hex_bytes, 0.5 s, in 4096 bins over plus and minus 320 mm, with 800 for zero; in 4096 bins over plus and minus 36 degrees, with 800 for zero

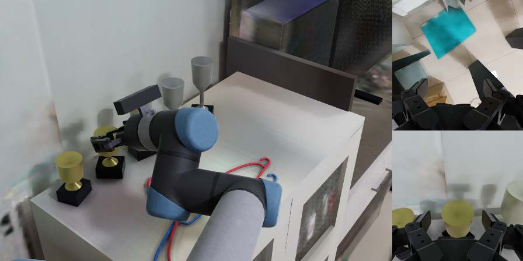R -179 601 866, -64 46 62, 70 1 72, 78. L -515 715 -47, 1 100 1, 91 -1 41, 85. Camera 724, 0 57 82, 100 0 0

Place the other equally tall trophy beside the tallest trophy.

8108007E8800800800162800800800800800800004
